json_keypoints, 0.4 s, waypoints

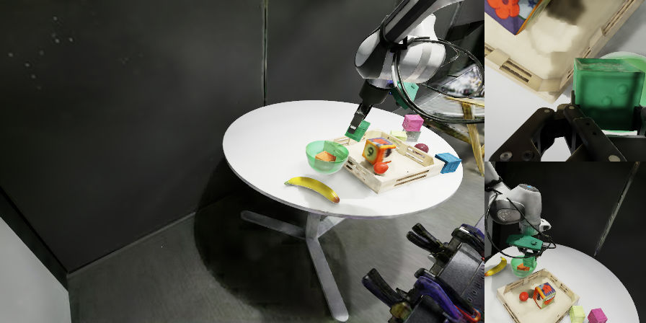R 584 -198 174, 26 -3 -96, -30 95 -11, 48. Camera 198 525 542, 69 -46 -56, -57 -82 -4
{"arm": {"points": [552.5, -195.3, 289.9, 594.2, -230.7, 177.8, 573.9, -166.3, 170.5]}}

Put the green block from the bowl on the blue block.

{"arm": {"points": [456.3, -328.1, 283.9, 473.9, -355.6, 165.9, 469.7, -306.8, 164.1]}}
